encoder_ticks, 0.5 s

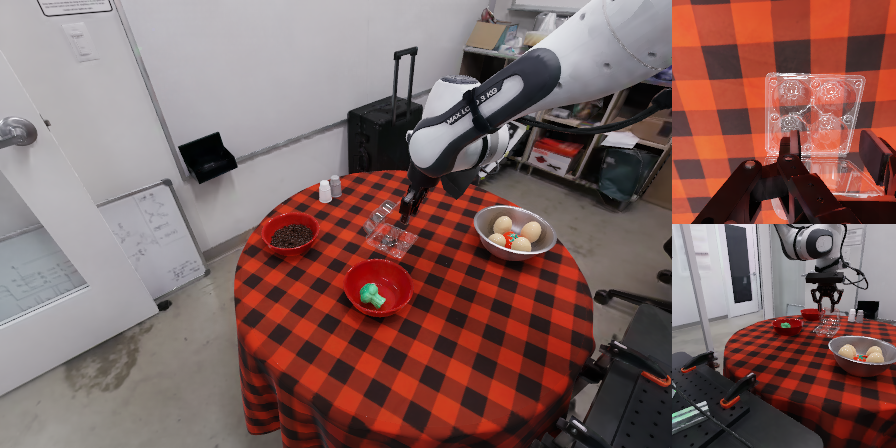R joints -1 32 -8 -107 13 149 -29, 677 -80 130, 17 5 -98, -20 98 1, 44. Camera 295 494 651, 59 -51 -63, -67 -74 -4
2039,2416,1962,829,2198,3738,1723,44

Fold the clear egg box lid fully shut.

2065,2529,1939,1081,2152,3551,1804,44
